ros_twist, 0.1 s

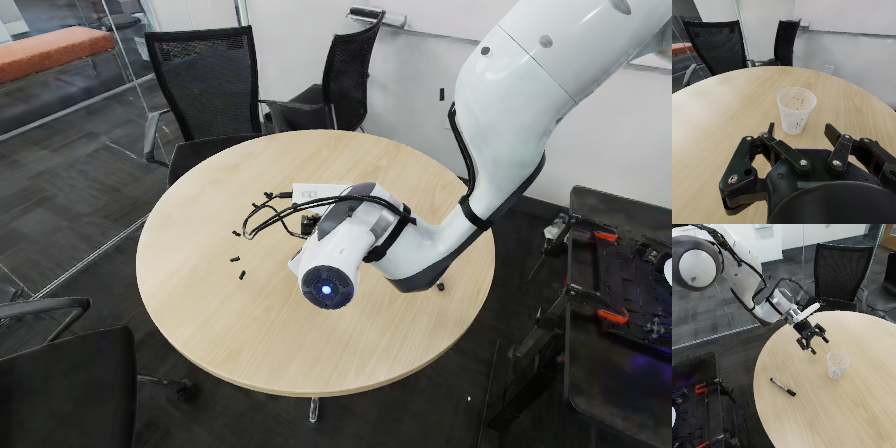R 668 90 112, 35 -82 -46, -92 -39 0, 88. Camera 433 590 636, 31 -64 -70, -90 -44 1

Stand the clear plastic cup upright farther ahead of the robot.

twist: {linear: {x: 0.002, y: 0.002, z: 0.004}, angular: {x: 0.00, y: 0.00, z: 0.00}}
gripper: {position: 0.089}
